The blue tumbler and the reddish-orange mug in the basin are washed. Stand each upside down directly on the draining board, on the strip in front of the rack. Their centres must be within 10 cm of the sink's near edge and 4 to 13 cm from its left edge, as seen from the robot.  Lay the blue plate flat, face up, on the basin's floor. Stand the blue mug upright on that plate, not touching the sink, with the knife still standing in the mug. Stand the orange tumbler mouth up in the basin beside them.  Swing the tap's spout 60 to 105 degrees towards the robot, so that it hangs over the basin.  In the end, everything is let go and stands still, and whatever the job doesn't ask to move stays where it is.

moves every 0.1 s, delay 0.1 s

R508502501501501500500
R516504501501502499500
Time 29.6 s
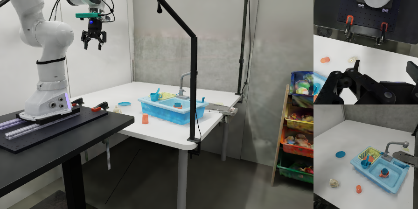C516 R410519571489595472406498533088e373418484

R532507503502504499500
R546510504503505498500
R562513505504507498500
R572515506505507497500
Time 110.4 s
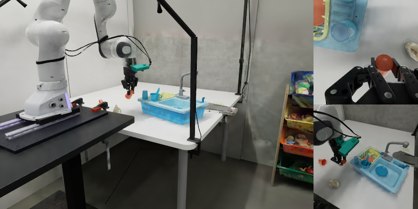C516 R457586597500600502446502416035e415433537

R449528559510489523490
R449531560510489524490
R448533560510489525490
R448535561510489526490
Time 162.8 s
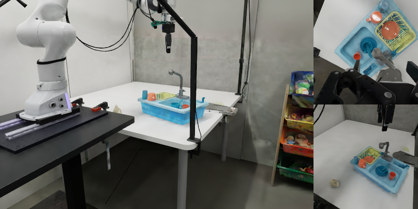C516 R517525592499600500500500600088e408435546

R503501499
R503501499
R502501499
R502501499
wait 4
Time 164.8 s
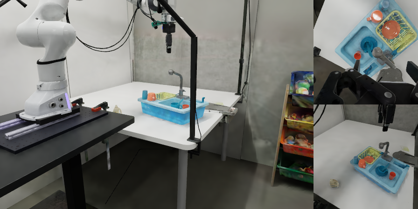C516 R517525592499600499500501600088e408436547

hold
hold
hold
hold
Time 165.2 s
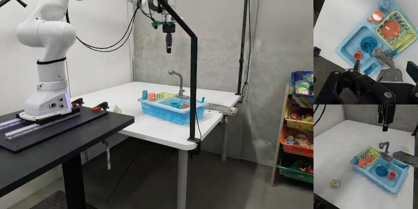C516 R517525592499600499500501600088e408436547

done
